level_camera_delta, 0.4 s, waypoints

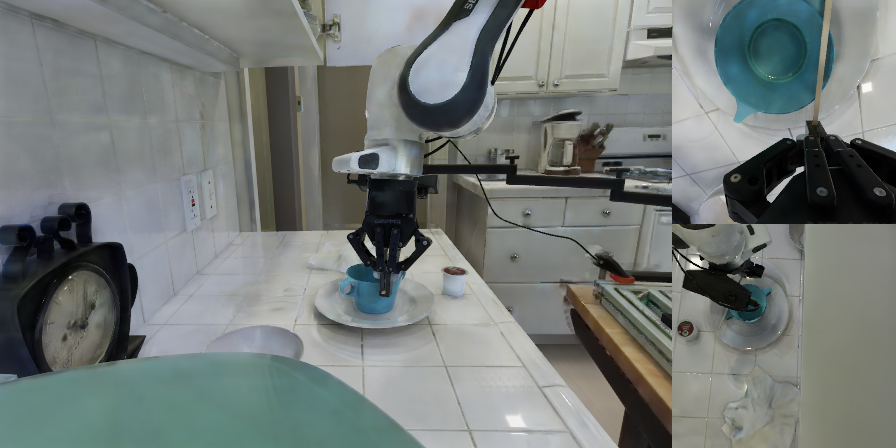R 70 245 542, -7 98 -17, 93 1 -36, 4. Camera 322, -1 25 97, 100 3 0

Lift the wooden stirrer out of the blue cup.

R500500500500500500516
